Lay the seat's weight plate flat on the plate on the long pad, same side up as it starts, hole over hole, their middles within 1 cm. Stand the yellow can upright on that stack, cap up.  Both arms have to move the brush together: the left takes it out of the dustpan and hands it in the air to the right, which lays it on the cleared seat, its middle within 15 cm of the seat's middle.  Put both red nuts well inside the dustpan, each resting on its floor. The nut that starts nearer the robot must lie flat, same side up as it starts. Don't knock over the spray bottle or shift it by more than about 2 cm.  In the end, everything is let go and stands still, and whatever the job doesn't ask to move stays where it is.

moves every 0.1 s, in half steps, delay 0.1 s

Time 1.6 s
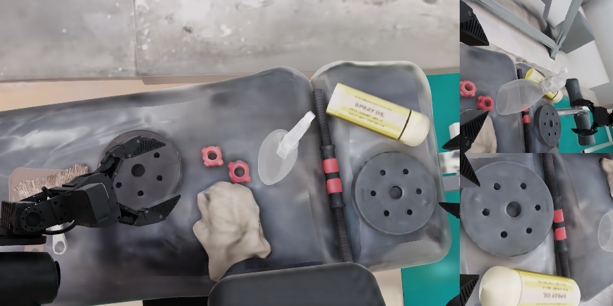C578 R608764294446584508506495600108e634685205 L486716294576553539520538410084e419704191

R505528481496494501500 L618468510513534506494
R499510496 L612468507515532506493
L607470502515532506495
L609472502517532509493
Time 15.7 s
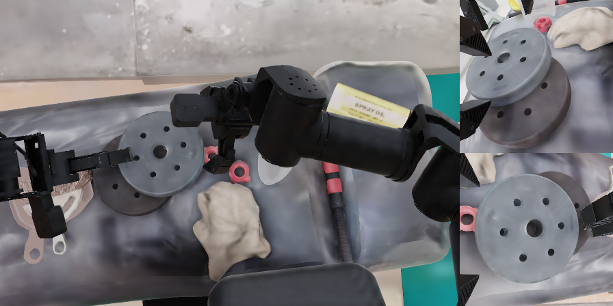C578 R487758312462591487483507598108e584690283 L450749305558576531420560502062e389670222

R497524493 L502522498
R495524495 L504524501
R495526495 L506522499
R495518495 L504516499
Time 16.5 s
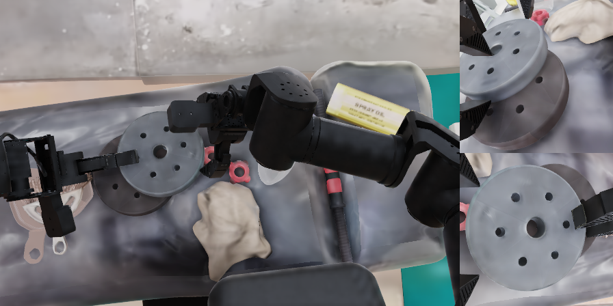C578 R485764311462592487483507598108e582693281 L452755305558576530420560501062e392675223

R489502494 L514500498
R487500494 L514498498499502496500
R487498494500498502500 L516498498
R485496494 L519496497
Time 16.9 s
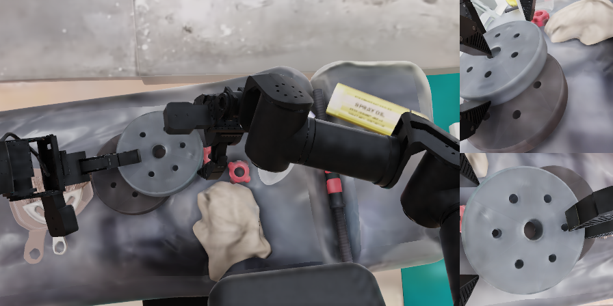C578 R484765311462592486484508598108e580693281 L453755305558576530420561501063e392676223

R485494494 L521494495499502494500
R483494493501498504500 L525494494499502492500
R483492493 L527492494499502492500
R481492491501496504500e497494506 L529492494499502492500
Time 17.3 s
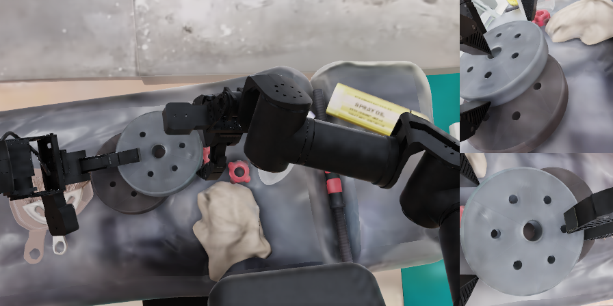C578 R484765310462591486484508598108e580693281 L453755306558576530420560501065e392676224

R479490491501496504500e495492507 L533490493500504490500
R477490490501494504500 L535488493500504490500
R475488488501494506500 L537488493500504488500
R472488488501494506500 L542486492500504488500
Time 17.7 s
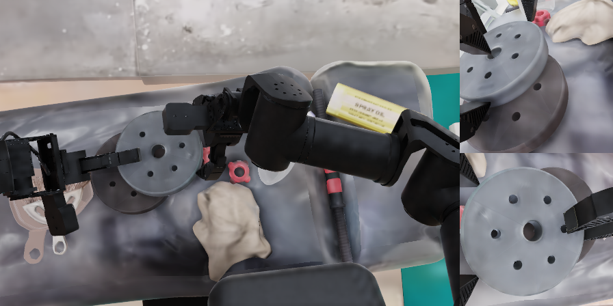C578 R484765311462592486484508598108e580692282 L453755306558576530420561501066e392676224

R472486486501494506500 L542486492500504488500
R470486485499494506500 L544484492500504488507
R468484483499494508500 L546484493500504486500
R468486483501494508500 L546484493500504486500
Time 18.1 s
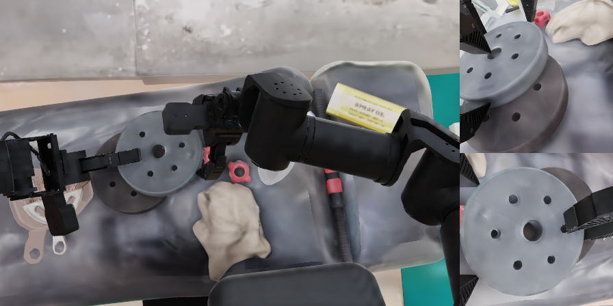C578 R484765311462591486483508598108e580692282 L453755306558575531421561501067e392676223

R468486483501494506500 L546484493500504486500
R468486483501494506500 L546484493500504488500
R468484483501494506500 L546484493500504488500
R468484483501494506500 L546484493500504486500
R468486483501494506500 L546484493500504486500
R468486483501494508500 L546484493500504486500
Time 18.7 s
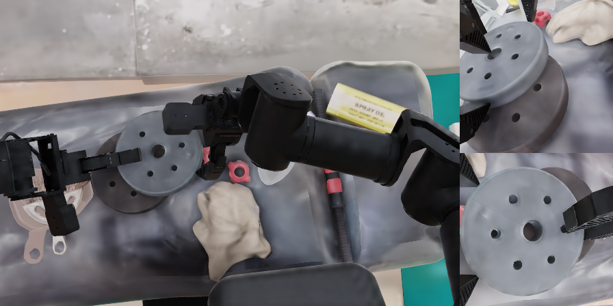C578 R484765311462591486484508598108e580692282 L454755306558575531421561501068e392676223

R468484483501494508500 L546484491500504488500
R472486486501494506500 L542486492500504488500
R474488486501494506500 L540486492498504488500
R481492491501496504500 L527492492499504492500
R491494495500498502500 L518496491499504494500
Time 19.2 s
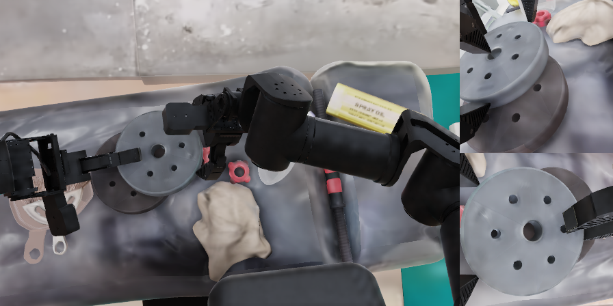C578 R484765311462591486484508598108e581692282 L454755306558575531421561501068e392676223

R500500500500498500500 L507502491498502498500
R508506503500500498500 L500506490498500500500
R514508504 L498510490
R516512502 L496512487498502502500
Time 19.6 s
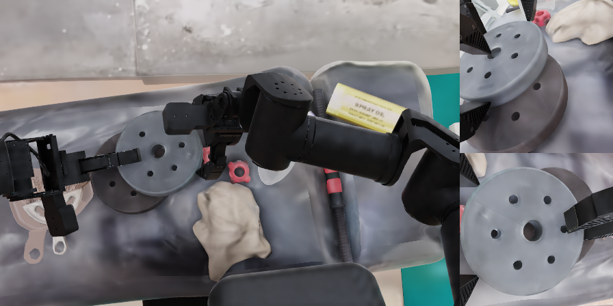C578 R485765311462592487484508598108e581692282 L453756305558575531421561501064e392676223

R512510500 L497510491
R507506497 L499508494
R501502496 L509504497
R495502495 L516502498
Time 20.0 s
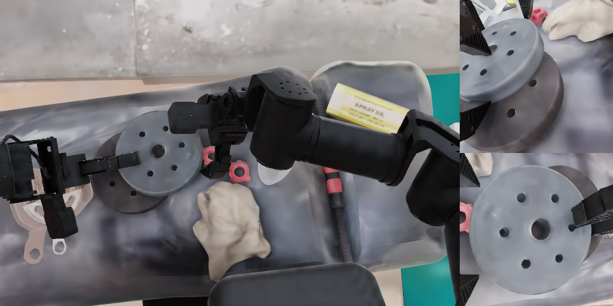C578 R486766311462592487484508598108e582692282 L453757304557576530420560501063e392676223

R489498490500498502500 L527496498501500494500
R482496487 L533492497499502492500
R487498490 L529492494499502492500
R484494487499496504500 L533490497500502490500
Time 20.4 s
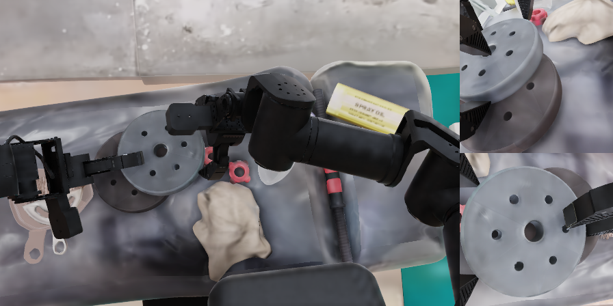C578 R485766311462592487484507598108e582692282 L455757305558576530420560501064e392676223

R476490484499494506500 L539484498500504488500
R474490482499494506500 L541484498500504488500
R470484481499494506500 L545478499502504486500
R467480479499492508500 L549472499502504486500
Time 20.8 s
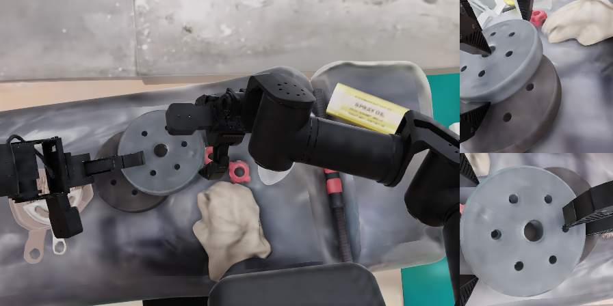C578 R485766311462592487484507598108e582692282 L455757305558576530421561501067e392676223

R467468479499492508500 L551462500502504484500
R465458479501492508500e494486513 L551452500502504484500
R465448480501492508500 L546440501502504486500
R464442482501492508500 L546436501502504486500
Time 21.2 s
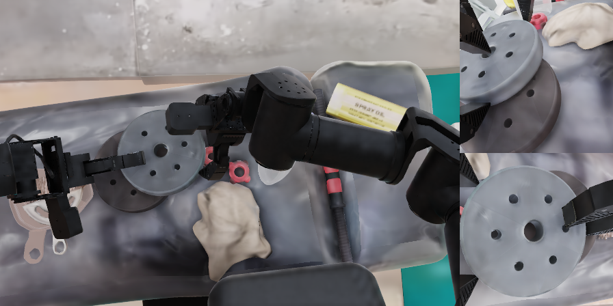C578 R485762311462592487484508598108e582691283 L455753304558576530421561500068e392675223

R464452482501492508500 L546444501502504484500
R466462483501492508500 L547454499502504484500
R466470481499492508500 L549464499502506486500
R466474481499492508500 L549468499502506486500
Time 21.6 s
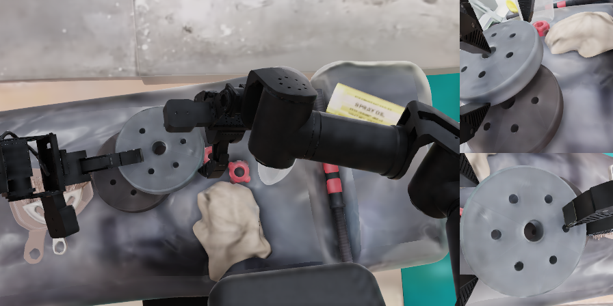C578 R485759311462592487483507598108e582689285 L455749304558576530421561500068e391673223

R466478481499492508500 L549472499502504484500
R466478481499492508500 L549474499502504484500
R466478481499492510500 L547472499502504484500
R465478480500492510500 L547472499502504484500
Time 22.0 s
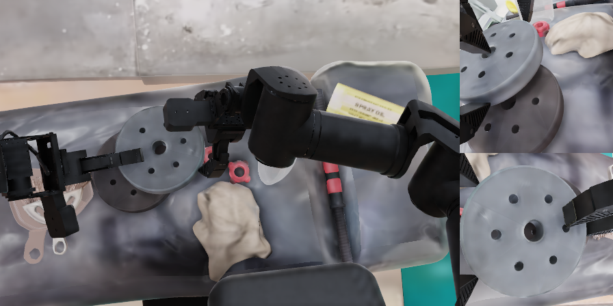C578 R485758311463592487483507598108e582689285 L455749304558576530421561501068e391673223

R465478480501492508500 L547472499502504486500
R465478480501492508500 L547472499502504486500
R465478480499492508500 L547472499502504486500
R465478480499492508500 L547474499502504484500
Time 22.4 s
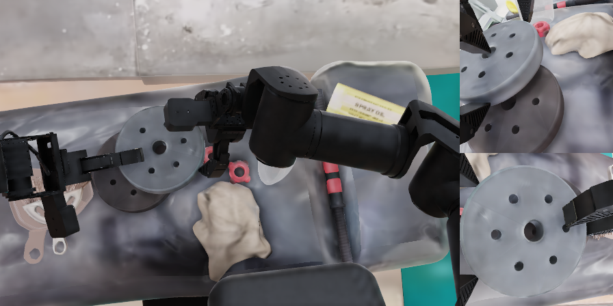C578 R485758311462592487483507598108e583689285 L456749305558576530421561500068e391673223

R465478480501492508500 L545474499502504484500
R463478480501492508500 L545474497502504486500
R463478478501492508500 L545474499502504486500
R465478479501492508500 L545474497502506486500
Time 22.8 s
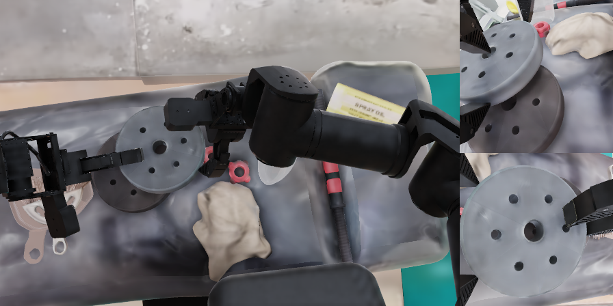C578 R485758311463592487483507598108e583689285 L456749305558575530421561501068e391673222

R463478478501492508500 L545474497502504486500
R463478480499492510500 L545474499502504484500
R465478480499492510500 L545474499500504484500
R463478480501492508500 L545474499500504486500
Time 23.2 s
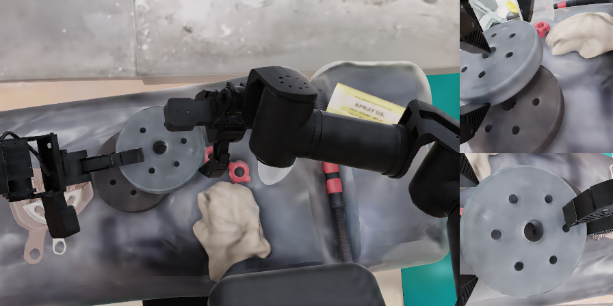C578 R485758311462592487483507598108e583689285 L456749304558575530421561501068e391673222

R465478480501492508500 L547474499502504486500
R465478480501492508500 L547474499502504486500
R465478480501492508500 L547474499502504486500
R461478478500492510500 L543474496502504486500
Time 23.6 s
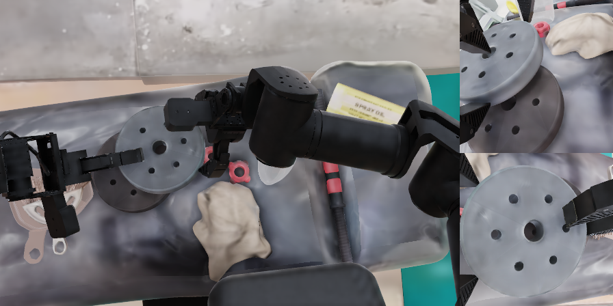C578 R485758311462592487483507598108e582689285 L456749305558576530421561500068e391673222

R455478477499492510500 L539474494502504484500
R440476469498490512500 L524474487502502484500
R426474465500488514500 L513472482502500486500
R412478456500486516500 L500478474500500488500
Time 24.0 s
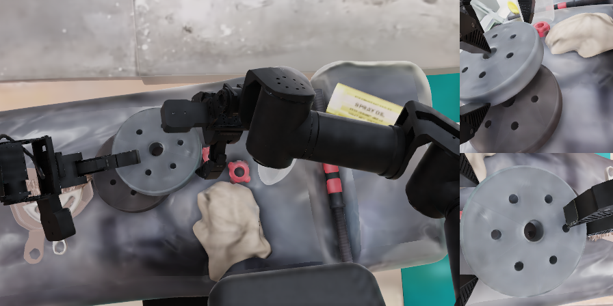C578 R483758310461591486483508598108e581689284 L453748303558575531421561500068e389670220

R404482451498486516500 L491484468500498486500
R408488450498488516500 L496492471502498486500
R418492453498488516500 L506498477502498488500
R433498460498488514500 L521502483502500488500
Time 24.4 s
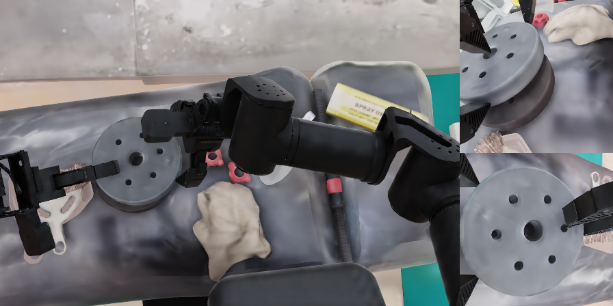C578 R471761305457589484479508597108e574692283 L442751297557575533421561496068e386661215

R443498465498490512500 L528504490502502486500
R454498471499492510500 L533502495502502486500
R461494476499492508500 L533500499500502488500
R472494482501494506500e493494505 L528500500501502490500
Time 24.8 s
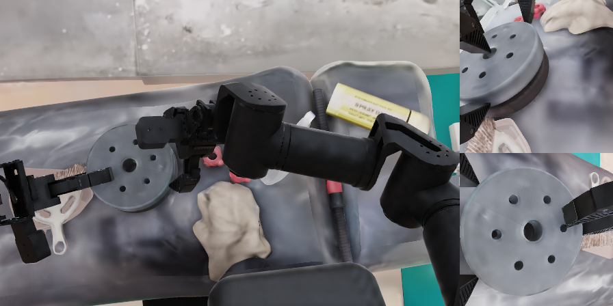C578 R469765303457588483478508597108e572693281 L440755296556576533421561496068e386659214

R478494487501496506500 L520498501501502492500
R489494492499496504500 L514498498501500494500
R498498498500498502500 L506498499500500498500
R506500501500500500500 L498498498
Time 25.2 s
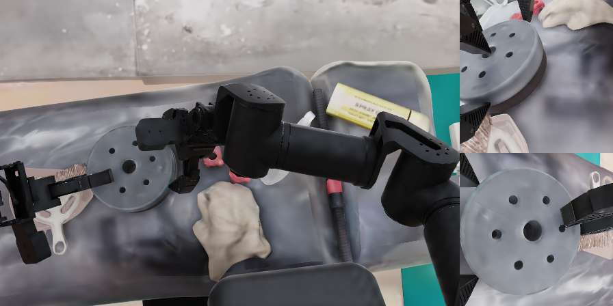C578 R469765303456588483477507597108e573692282 L440757295556576533420560496066e386660214

R516504504500502498500 L488500498500500500500
R519504505 L484502498
R519504505 L484502496
R512502502 L486504496
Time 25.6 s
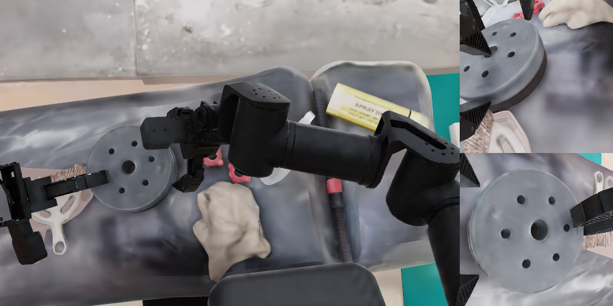C578 R472766304456588484478507597108e575692282 L438756295556576534421561496064e386659214

R506502501 L490504497
L496504497
Re501492506 L496504497
Re499492506 L498502498
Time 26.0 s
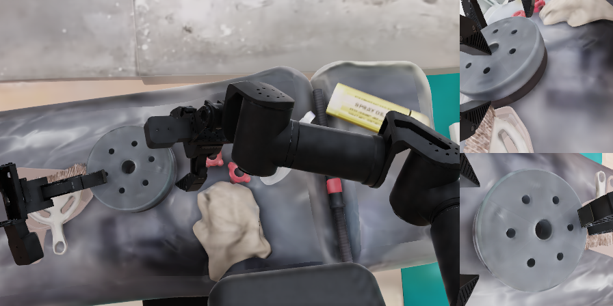C578 R472766304456588483478508597108e576692282 L436756295556576534420560496063e386659214

R504502503
L501502496
hold
hold
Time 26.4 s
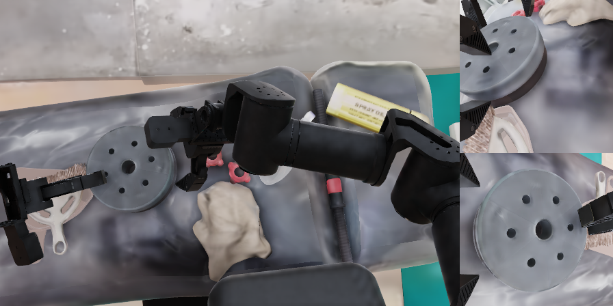C578 R472766304456588483478507597108e576692283 L436757295556576533420560496063e386659214

hold
hold
hold
hold
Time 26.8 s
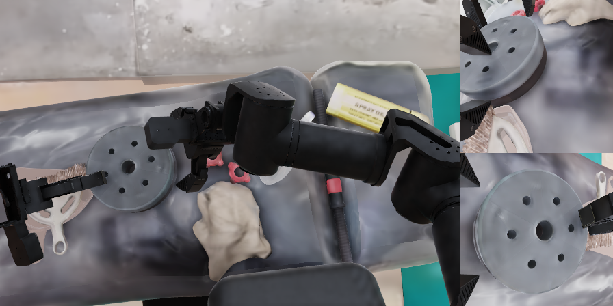C578 R473766304456588483478508597108e576691283 L436757295556576533420561496063e386658214

R501488504 L500492500498500502500
R501480506 L498484500
R509446522497502510500 L491474503491500505500
R517418535495504518500 L488472498482500509500
R529404561494510525500 L483488504480498511504
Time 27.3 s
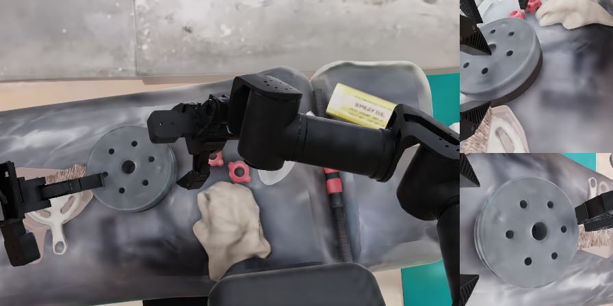C578 R475757307451585482479508597108e582690284 L435753292553581526418557490063e386661216

R533400564491510531500 L478506499476498515500
R548410574489514533500 L474516486471498516490
R551416574486518536500 L470516481471498518495
R559422578484524538500 L464510470473500520494
